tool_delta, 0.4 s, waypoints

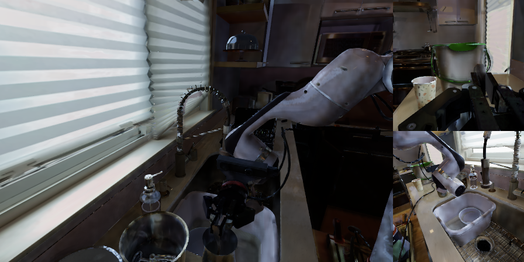R 50 327 306, -40 -15 -90, -91 3 41, 15. Camera 529, 0 34 94, 100 -1 0

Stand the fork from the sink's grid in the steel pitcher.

R483497489503499498485
